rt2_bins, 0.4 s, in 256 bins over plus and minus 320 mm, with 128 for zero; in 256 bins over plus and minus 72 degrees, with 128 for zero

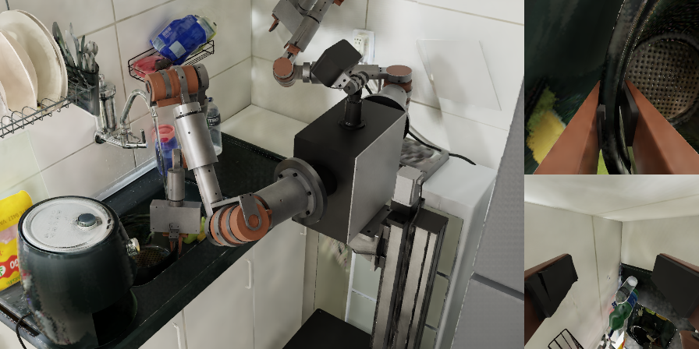R 472 -420 362, 59 -2 -81, -81 1 -59, 72. L 331 316 -28, -9 21 -97, 83 56 4, 11. Camera -672 1269 1168, 48 -67 -56, -81 -59 0

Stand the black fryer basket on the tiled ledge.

0 128 128 128 128 128 128 0 128 128 128 128 128 128 99
